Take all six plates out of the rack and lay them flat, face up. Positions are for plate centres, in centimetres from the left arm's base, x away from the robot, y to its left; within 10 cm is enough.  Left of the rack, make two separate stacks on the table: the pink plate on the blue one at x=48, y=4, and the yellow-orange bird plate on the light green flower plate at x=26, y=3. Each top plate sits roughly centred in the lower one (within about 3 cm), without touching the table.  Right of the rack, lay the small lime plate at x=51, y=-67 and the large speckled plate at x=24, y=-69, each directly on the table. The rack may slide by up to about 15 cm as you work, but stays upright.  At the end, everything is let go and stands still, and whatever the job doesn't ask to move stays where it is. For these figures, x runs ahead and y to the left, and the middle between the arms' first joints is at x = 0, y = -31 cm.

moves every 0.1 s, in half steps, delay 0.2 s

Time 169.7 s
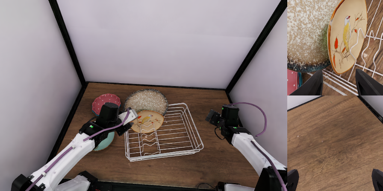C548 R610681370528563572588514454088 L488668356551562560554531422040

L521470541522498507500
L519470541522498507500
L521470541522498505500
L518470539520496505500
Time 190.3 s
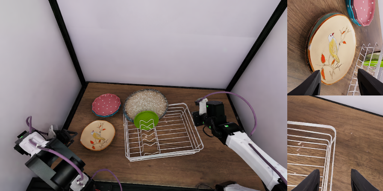C548 R573669370491562578596486523036 L415687341543565563550425544045

R404496504499442478500 L492500500
R402496504499442478500 L496502500
R402500504499442478500 L496502498
R402504506499440478500
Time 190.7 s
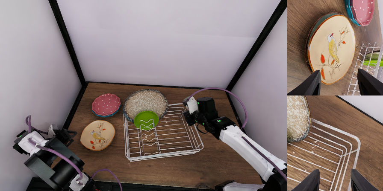C548 R560669371478565573585476547036 L414687341543565562550425543045

R402506506499440478500
R402510506499440480500
R402512506499442480500
R428508500499454486500
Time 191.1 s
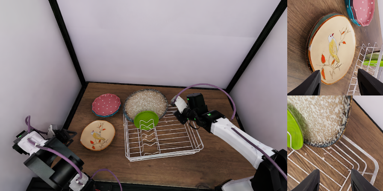C548 R546670374467569565567469567036 L414687341543565563550425543045

R438510500499460488500
R446510497497464488500
R442508502497464490500
R446508499498468492500
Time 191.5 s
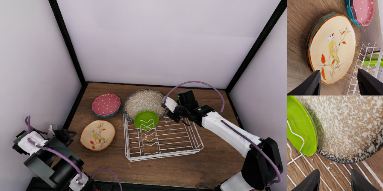C548 R536673375460572557549464579036 L414687341543565563550425543045

R458512495498472492500
R466510494498476494500
R468508496498478496500
R470508498498482498500
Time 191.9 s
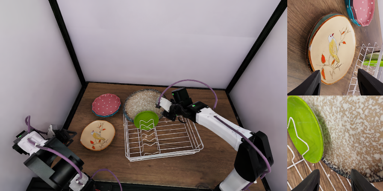C548 R530675377457574552537462585036 L414687341543565563550425543045

R470508498496482498500
R470506498496482498500
R470504498496484498500
R476502494498486500500
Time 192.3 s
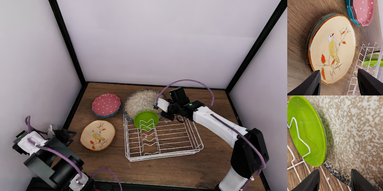C548 R527676378456575550531461587036 L414687341543565563550425543045

R481502491496488500500
R485500491496490502500
R485500491496492502500
R488498493496494502500
